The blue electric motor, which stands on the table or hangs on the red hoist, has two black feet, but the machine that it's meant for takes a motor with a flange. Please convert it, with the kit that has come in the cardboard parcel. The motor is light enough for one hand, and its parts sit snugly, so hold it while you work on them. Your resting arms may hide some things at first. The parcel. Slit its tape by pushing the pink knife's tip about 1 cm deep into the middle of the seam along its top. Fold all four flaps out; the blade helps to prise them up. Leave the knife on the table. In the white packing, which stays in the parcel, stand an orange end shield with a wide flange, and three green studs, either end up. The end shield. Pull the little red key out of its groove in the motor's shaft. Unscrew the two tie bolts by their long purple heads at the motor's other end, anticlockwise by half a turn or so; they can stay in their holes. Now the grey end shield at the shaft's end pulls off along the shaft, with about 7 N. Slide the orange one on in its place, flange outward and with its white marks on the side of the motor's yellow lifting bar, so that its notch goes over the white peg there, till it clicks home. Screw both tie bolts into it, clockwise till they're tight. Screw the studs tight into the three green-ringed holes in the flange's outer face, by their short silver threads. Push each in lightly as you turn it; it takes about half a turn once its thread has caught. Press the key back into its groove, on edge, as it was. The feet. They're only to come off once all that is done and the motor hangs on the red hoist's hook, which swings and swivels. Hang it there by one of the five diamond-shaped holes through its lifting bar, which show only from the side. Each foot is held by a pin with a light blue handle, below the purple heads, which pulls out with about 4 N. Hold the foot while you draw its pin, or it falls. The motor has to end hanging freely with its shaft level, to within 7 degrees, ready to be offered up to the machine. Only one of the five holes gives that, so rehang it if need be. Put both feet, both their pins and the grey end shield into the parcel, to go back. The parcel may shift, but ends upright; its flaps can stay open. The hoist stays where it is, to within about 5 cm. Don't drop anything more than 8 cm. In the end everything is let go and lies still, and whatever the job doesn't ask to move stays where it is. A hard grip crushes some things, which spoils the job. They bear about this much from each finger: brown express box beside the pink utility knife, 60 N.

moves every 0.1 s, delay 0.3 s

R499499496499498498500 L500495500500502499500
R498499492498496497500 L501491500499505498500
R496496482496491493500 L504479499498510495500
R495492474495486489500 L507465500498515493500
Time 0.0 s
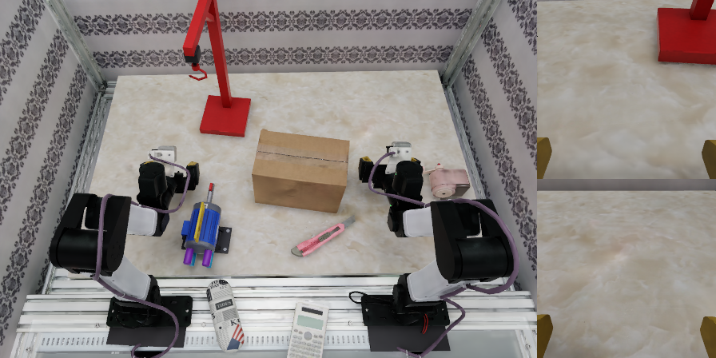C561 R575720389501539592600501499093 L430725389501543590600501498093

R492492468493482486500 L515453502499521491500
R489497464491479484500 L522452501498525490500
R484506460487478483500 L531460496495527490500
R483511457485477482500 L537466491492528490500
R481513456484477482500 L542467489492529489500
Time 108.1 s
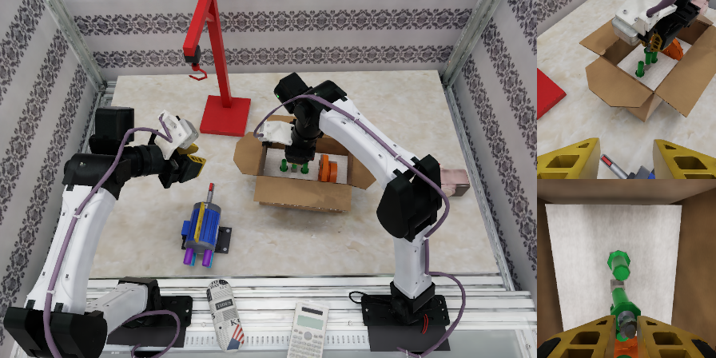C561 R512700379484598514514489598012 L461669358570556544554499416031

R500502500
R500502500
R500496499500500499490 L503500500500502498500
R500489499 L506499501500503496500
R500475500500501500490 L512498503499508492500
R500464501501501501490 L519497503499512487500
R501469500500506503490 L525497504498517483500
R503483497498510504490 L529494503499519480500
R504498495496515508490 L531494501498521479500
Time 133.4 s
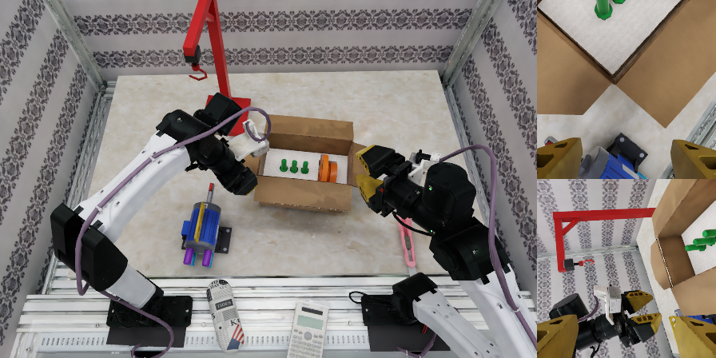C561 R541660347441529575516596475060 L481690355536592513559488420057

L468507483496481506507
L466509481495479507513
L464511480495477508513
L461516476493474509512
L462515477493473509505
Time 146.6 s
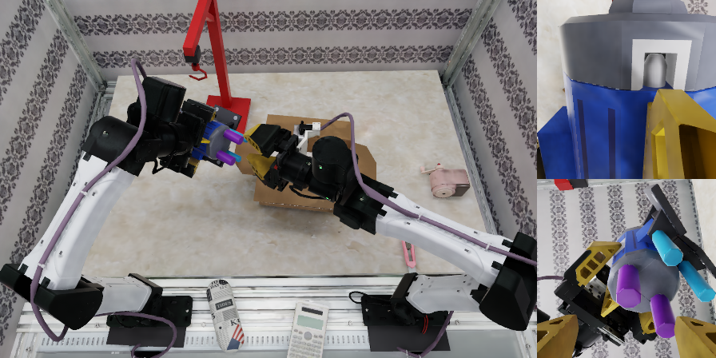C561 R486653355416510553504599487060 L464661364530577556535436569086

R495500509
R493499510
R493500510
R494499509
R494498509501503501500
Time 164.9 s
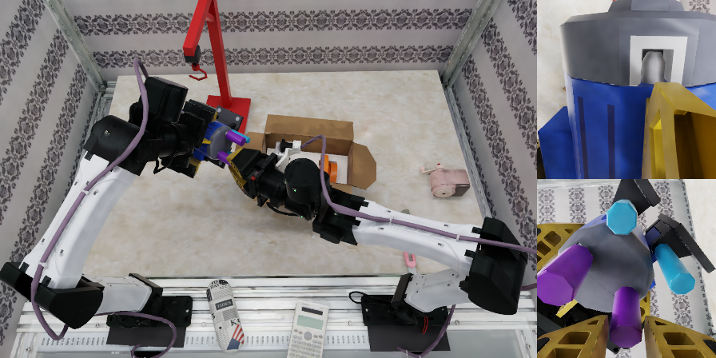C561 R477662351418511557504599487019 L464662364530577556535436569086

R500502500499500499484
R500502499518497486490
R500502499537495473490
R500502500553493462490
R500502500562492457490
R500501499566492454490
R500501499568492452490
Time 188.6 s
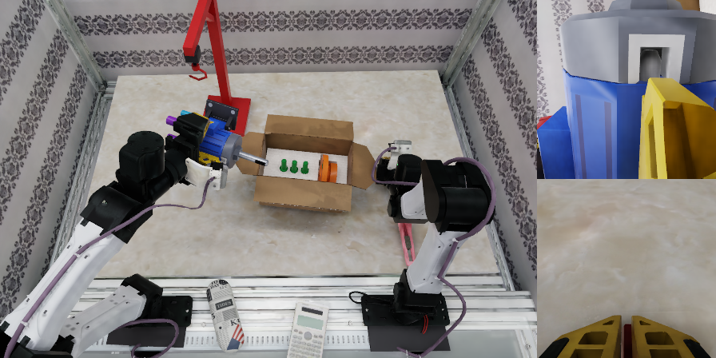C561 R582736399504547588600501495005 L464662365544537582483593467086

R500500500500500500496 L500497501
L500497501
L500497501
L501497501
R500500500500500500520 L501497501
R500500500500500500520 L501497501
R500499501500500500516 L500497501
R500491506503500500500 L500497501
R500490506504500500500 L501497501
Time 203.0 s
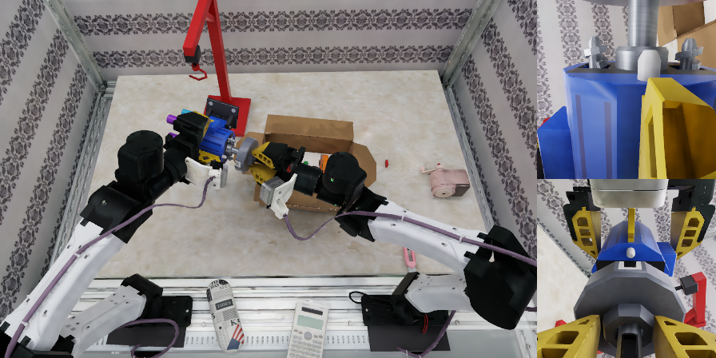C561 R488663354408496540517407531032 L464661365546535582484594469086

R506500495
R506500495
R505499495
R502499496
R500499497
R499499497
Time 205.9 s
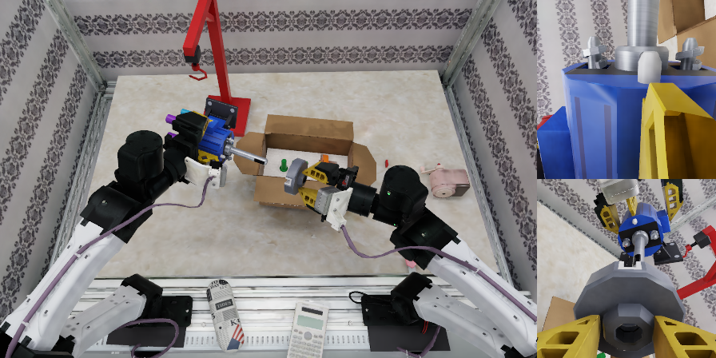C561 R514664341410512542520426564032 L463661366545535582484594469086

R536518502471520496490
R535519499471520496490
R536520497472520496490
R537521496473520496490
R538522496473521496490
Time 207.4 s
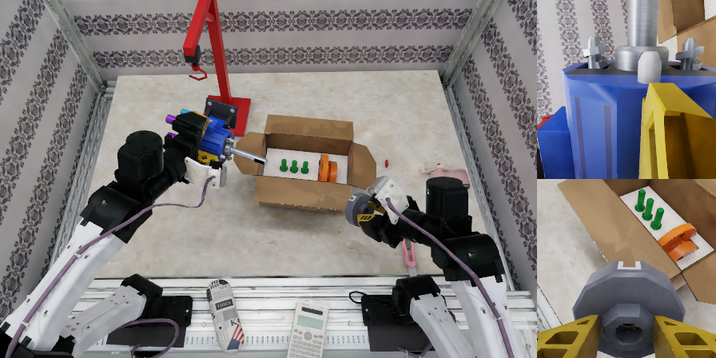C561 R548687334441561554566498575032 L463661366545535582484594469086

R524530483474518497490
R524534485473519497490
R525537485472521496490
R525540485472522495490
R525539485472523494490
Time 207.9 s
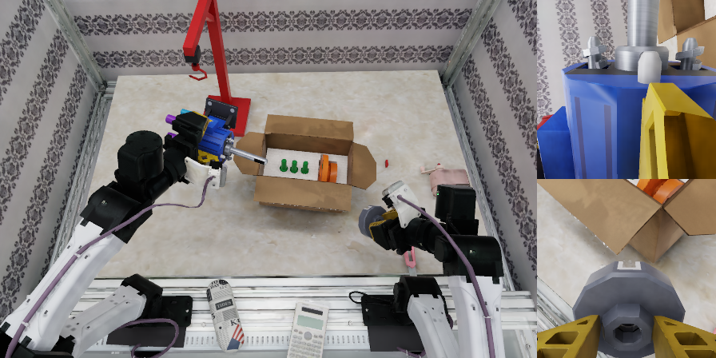C561 R556694331452571551581513558032 L463661366545535582484594469086

R524538487473524493490
R523537488473525493490
R521536489473526492490
R519534492475526491490
R516532496477526490490
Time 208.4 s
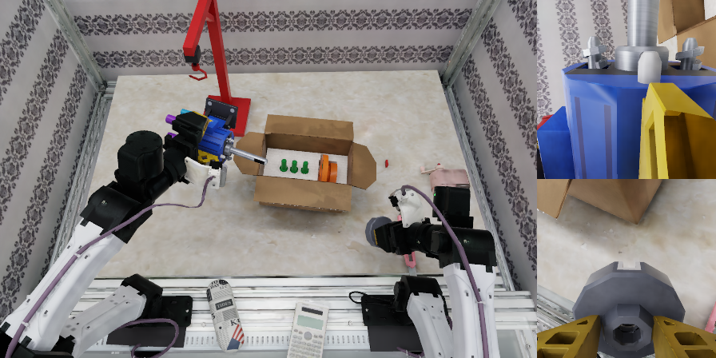C561 R562705329463583542591525532032 L463661366545535582484594469086

R516530500479527489490
R513528503480528488490
R512527506481529488490
R508525508483528487490
R508523509485527486490
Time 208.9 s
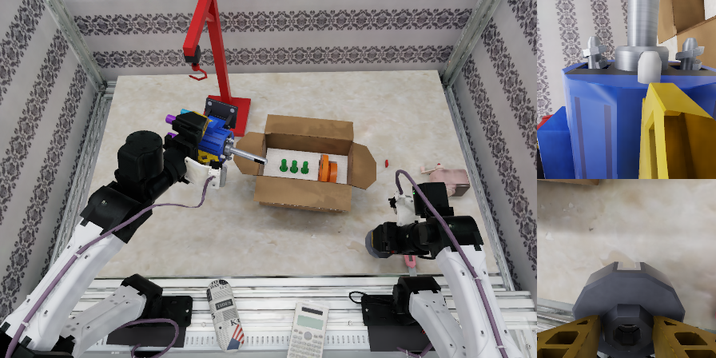C561 R564716328474593526596527501032 L463661366545535582484594469086

R508517506489522487490
R509513506491519487490
R509509506493516487490
R508508505493513488490
R508505506494512488490
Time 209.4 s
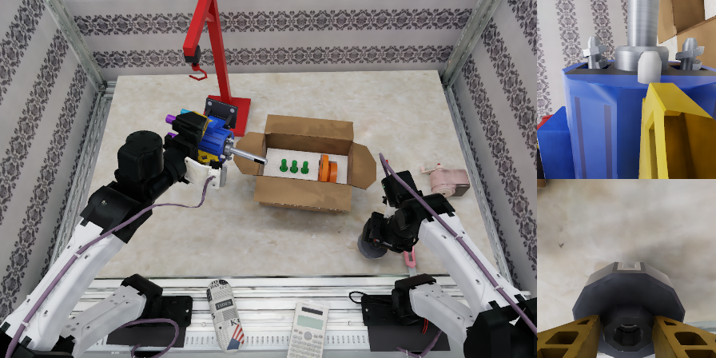C561 R561724331484598511594519471032 L463661366545535582484594469086

R508502507495510488490
R508501508495509488490
R508501508495508488490
R509500506496507489490
R511498503497504489490
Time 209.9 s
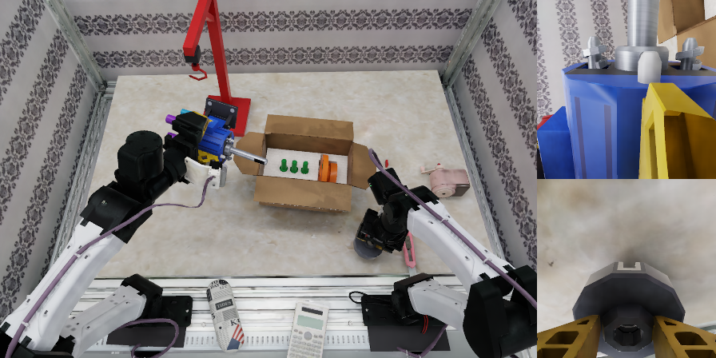C561 R559728332489599505589512457032 L463661366545535582484594469086

R512497502498502490490
R513497501498501490490
R513497500498500490490
R513498500498500490490
R512498500498500491490
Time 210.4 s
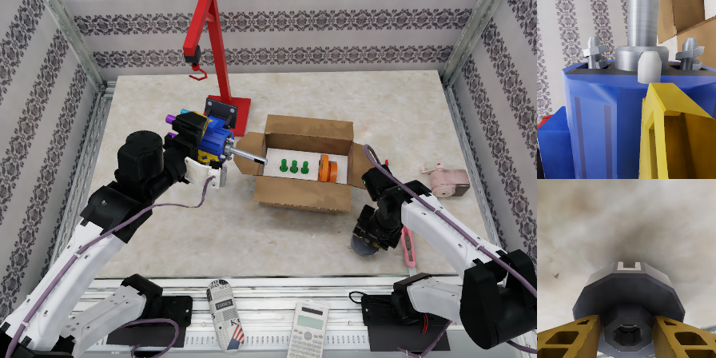C561 R558729334490599503587510451032 L463661366545535582484594469086

R511500496497500492490
R509500494497500494490
R507500493497500496490
R504500495498500498490
R502500497
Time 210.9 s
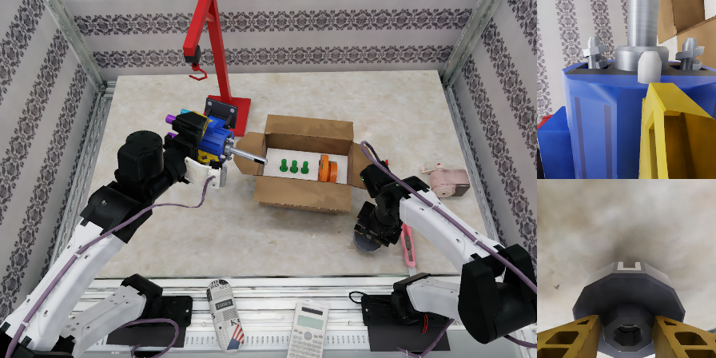C561 R560728336496600504587505451032 L463661366545535582484594469086

hold
hold
hold
hold
R499503500
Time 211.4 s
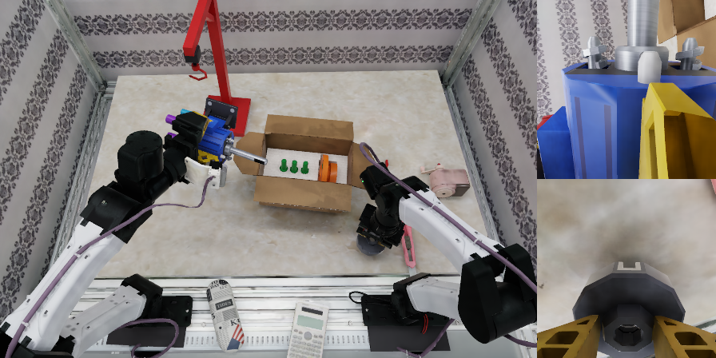C561 R561728334499600502587501451032 L463661366545535582484594469086

R499505501
R499508500
R499511501
R499512501
R499515500
R499516500
R499515500
R498515501
R498516501
R498515501
R498515501
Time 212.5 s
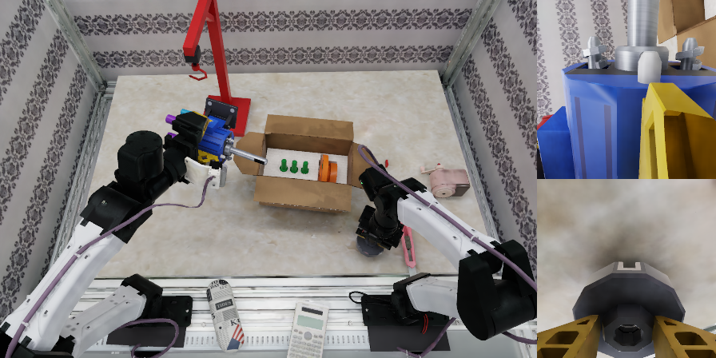C561 R562731334500600501587501451032 L463661366545535582484594469086

R498515501
R498513500
R499511500
R499509500
R499509500
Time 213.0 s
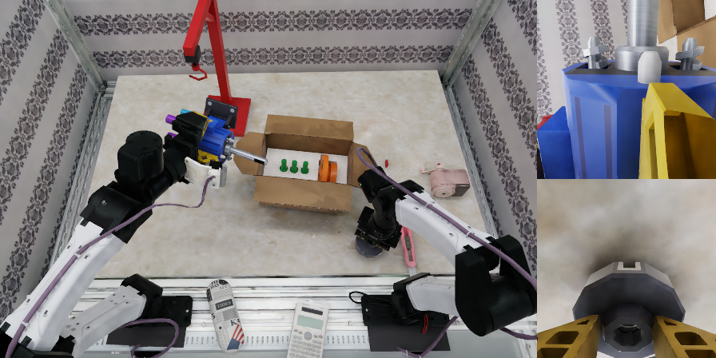C561 R561733334500600501587501451032 L463661366545535582484594469086

R499509499
R499509499
R499507499
R500500500
R500500500
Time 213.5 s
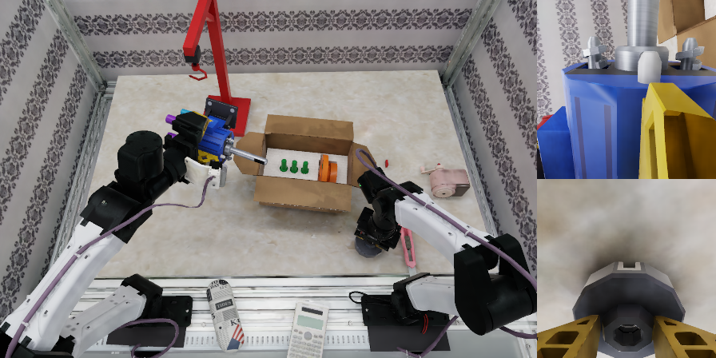C561 R561734335499600502587502451032 L463661366545535582484594469086

R500499500
R499498501
R499497501
R499497501
R499497501501500500518
R499497501501500500518
R499497501501500500513
R499497501
R499497501
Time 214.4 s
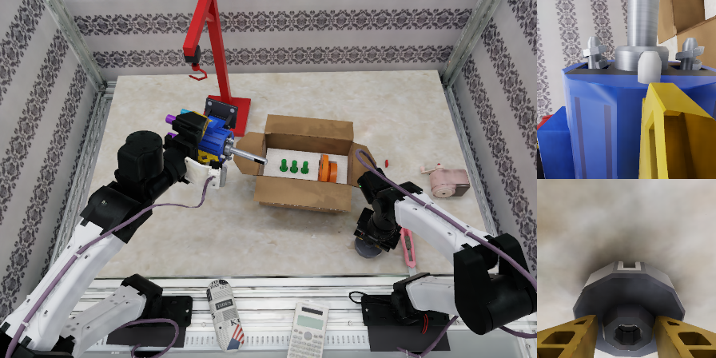C561 R561735334499600502587501451041 L463661366545535582484594469086

R500497501
R500490501
R500482500
R500476500
R502475497
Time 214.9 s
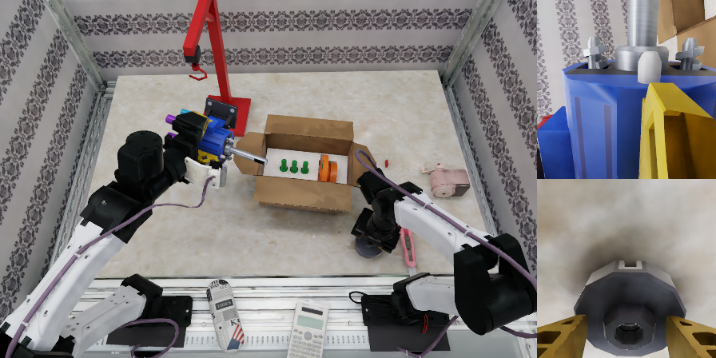C561 R561734334499600502587502451048 L463661366545535582484594469086

R509479493498499499500 L500499500499499497490
R517483491498498498500 L500500500498498495490
R522476492498495497500 L500501500496497490490
R526468495500493497500 L500502500495496486490
R522467497500491497500 L500502500494496486490
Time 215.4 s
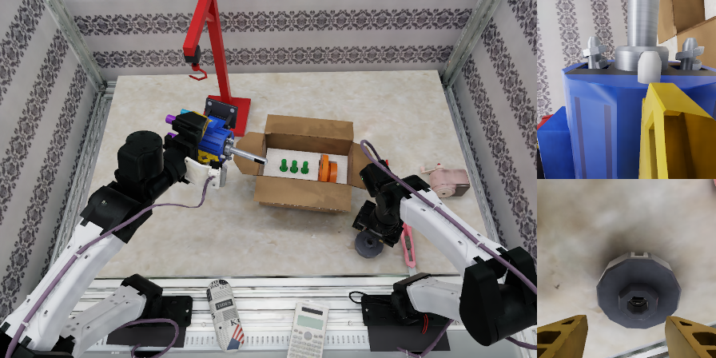C561 R561726336498600505587505451048 L463661366545535582485594468086

R514465498500490497500 L500502500494496485490
R506464499499490497500 L501502500493496484490
R502461503499490497500 L501502500493497483490
R495462506499491497500 L502503500493497482490
R489467508497492496500 L502502500493497482490
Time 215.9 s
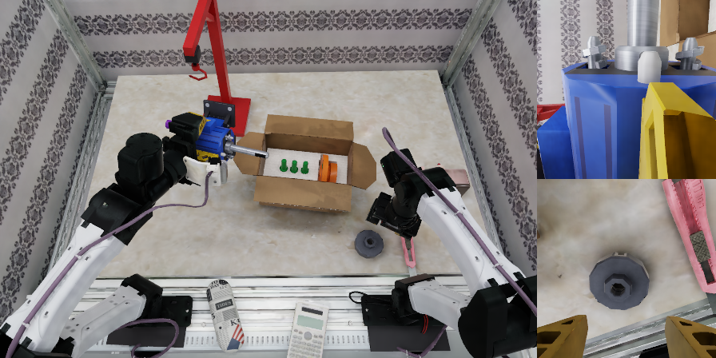C561 R567713337499600509590505456048 L463662365545534583499593463086

R484470509497492496500 L502501500493497481490
R489481505496494497500 L502499500495498485490
R488483508497496497492 L502499500495498485490
R484483511497497497492 L502499499495498484490
R477479518499496497495 L502500499494498483490
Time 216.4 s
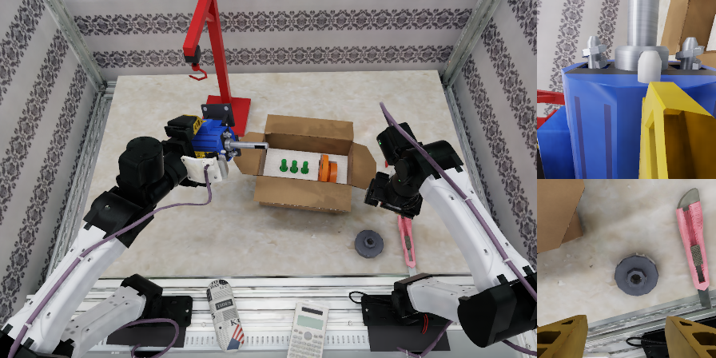C561 R562697342499599514594506466048 L463664366546533583518588456086

R483486514499498498500 L501500499495498486490
R483490516499498497495 L502500500495498486490
R480493518498498497495 L502500500495498485490
R472491526499496497500 L502500500494498483490
R480495520499497497500 L502499500495499486490
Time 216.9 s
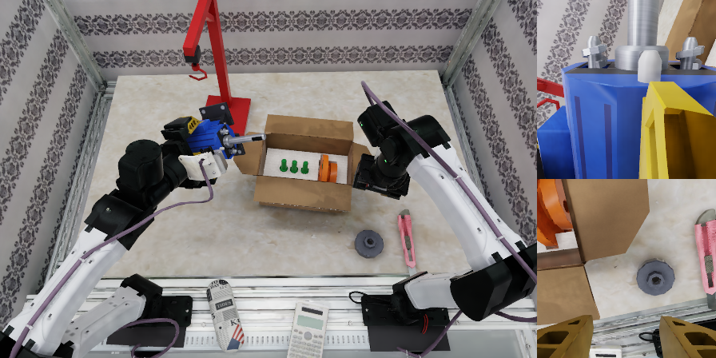C561 R554688348499599515596506472040 L463665365547530583533581452086

R482502521500498497500 L501499500495498485490
R481507523500497497500 L502498499495498484490
R474510531501496497500 L502500499494497482490
R474517534501495497500 L502500500494497482490
R477521533502496498500 L502500500494497482490
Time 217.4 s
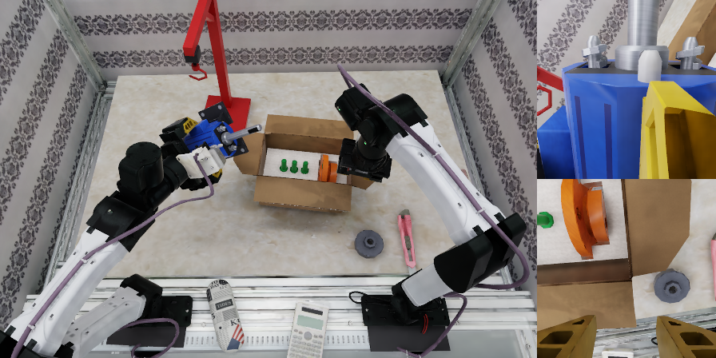C561 R545684355499599516597505477036 L464666366547529583546573449086

R481521531503496498500 L502499500495498484490
R483517530505496499500 L502497500496498485490
R486511525505496500500 L502496500498499489490
R488511522505496501500 L502496500497499488490
R489511521504497500500 L501497499497498487490
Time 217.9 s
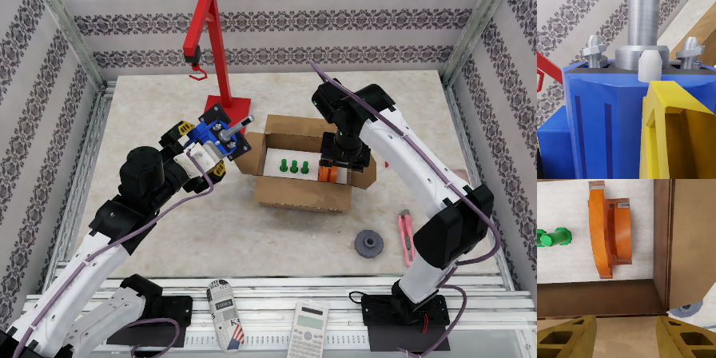C561 R537690364502599514598500481036 L464668365548527584562558446086

R490513521503497500500 L501498499496498486490
R490515520503496499500 L501499499496498487490
R491512517503496500500 L501498500497499490490
R493509515503497500500 L501499501496498486490
R495509512502497500500 L501499501494496481490
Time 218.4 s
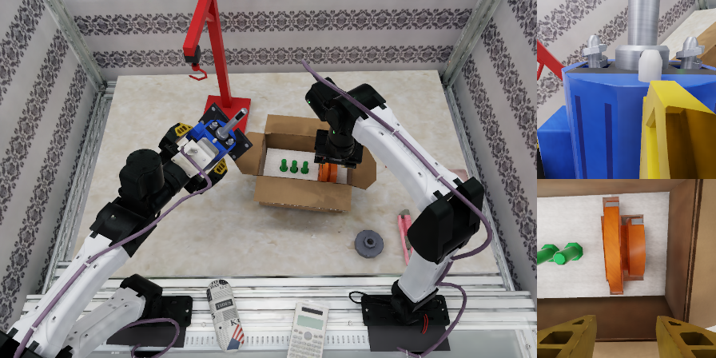C561 R535693368502599516598501482036 L464668365548525584570547446086

R495509511 L502501500492495477490
R496509510 L501500500491494474490
R496509510 L500499501492493474490
R497508509 L500497501492493475490
R498506506 L499495502494494479490
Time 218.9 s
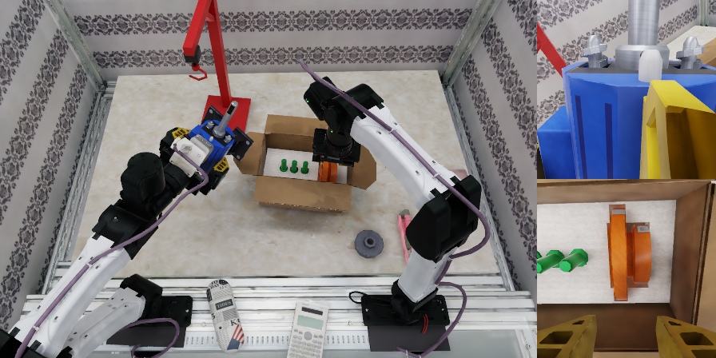C561 R534693370501598517599502484036 L464670365548523585580529447086

R500503503 L498494502496494483490
L497494502499495488490
L497495502500496493490
R502501499 L498495502501497496490
R502501499 L498495502501498497490
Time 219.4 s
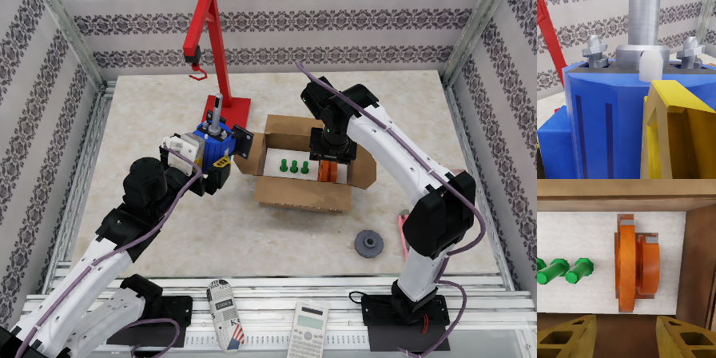C561 R532695372501598519599502486036 L465671365548521585587503450086

R501501499 L498495502502498498490
R501501498 L498495502
R501501498 L499495502
R501501499 L499496501
L500496501
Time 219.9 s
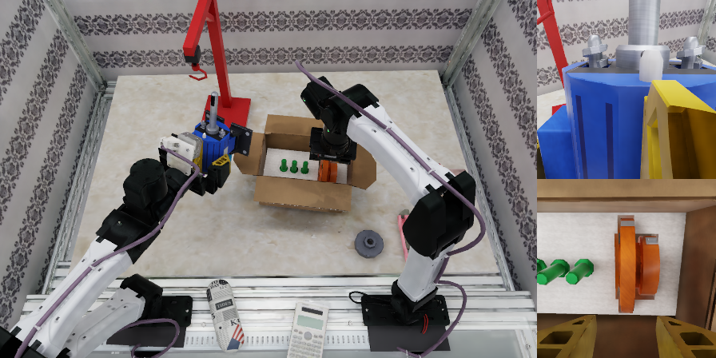C561 R532695372501598519599502486036 L464671365547520586588499452086

L500496500
L501495500
L501494500
L501495501
R501504500 L501495501
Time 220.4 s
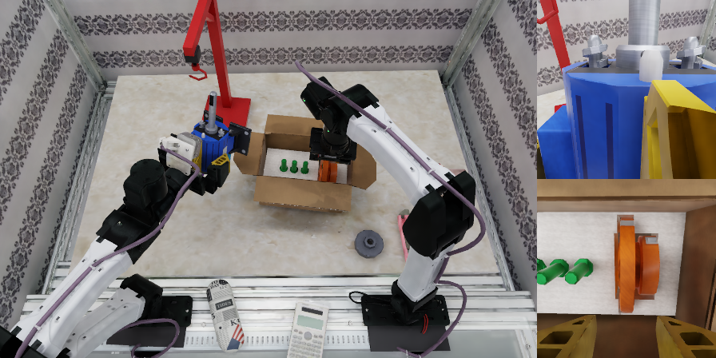C561 R532695372501598519599502486036 L464671365546520587588499453086

R500507502 L501495501
R500513505500499499500 L501495501
R498516509501498500500 L501495501
R497519509 L501495501
R497519509 L501495501
R497515509 L501495501
R497511509 L501495501
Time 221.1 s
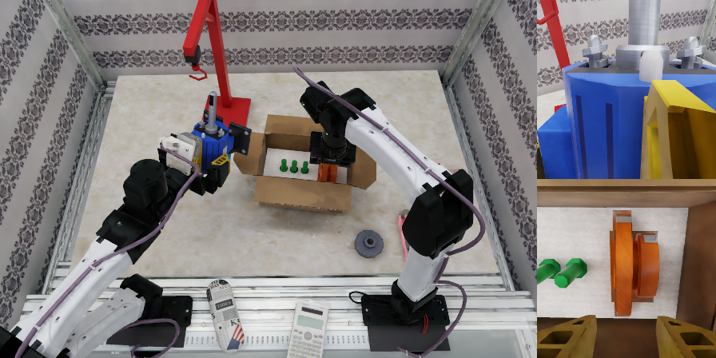C561 R533699372502599517599500487036 L464671365546520587588499453086

R497510508 L501495501
R498509507 L500495501
R499510506 L500495501
R499508506 L501495500
R499507506 L501495500
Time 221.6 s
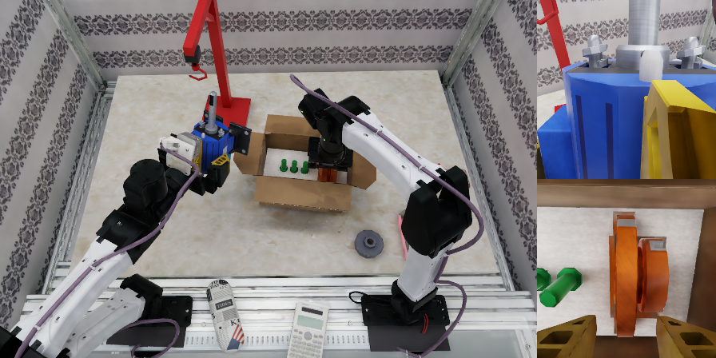C561 R532705373502599517599500488036 L464671365546520587588499453086

R499504506 L500495501
R499502506 L500495501
R499501505 L500495501
R499500504 L501495501
R500501504 L501495500
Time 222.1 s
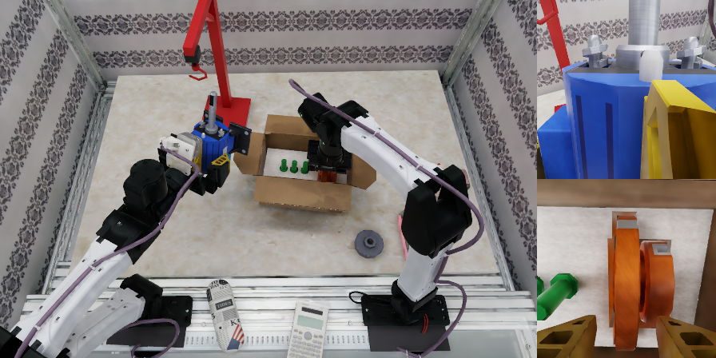C561 R532708373502599517599500488036 L464671365546520587588499453086

R500501504 L500495501
R500501503 L500495501
R501500503 L501495501
R501501502 L501495500
L501495500
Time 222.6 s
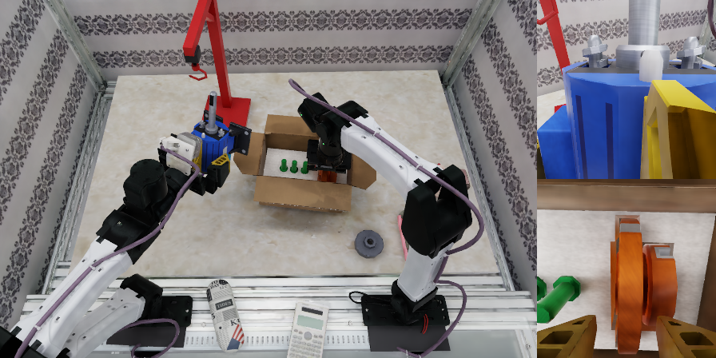C561 R532708373501598518599501488036 L464671365546520587588499453086

L500495501
L501495500
L501495500
R500500499499499500464 L501495500
R500499499499499500464 L500495501
R500499499499500500485 L500495501
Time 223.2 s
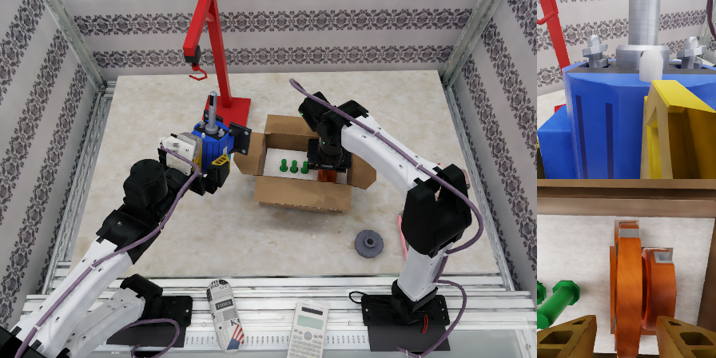C561 R532708374501598518599501488036 L464671365546520587588499453086

R500499499499500500487 L500495501
R500499499499500500487 L501495500
R500499499499500500487 L501495501
R500494500 L500495501
R499489500 L500495501
R499477500501500500490 L500495501
R500464499503500500490 L501495500
R500453496508500500490 L501495500
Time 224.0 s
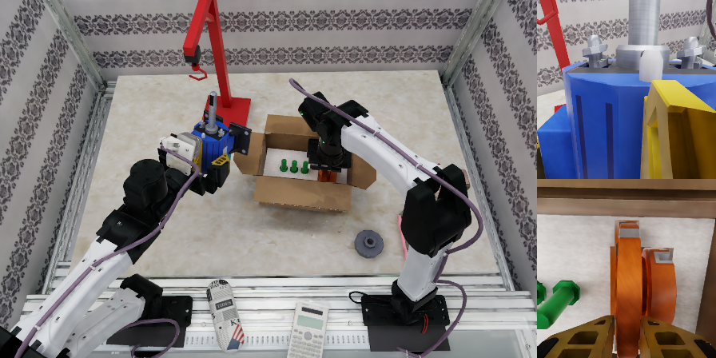C561 R532708374502598518599501489014 L464671365546520587588499453086

R501448493513500499490 L500495501
R501446490520500498490 L500495501
R501438488526501498490 L500495501
R501436487530501499490 L501495500
R503442488531503499490 L501495501
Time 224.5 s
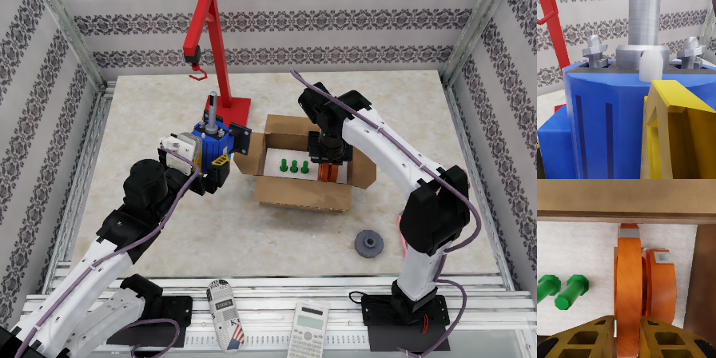C561 R532701375503598521599500489014 L464671365546520587588499453086

R504450491531504499490 L500495501
R502451496532504500490 L500495501
R501450500530505505490 L500495501
R500448501528506509490 L501495500
R499450503522507517490 L501495500
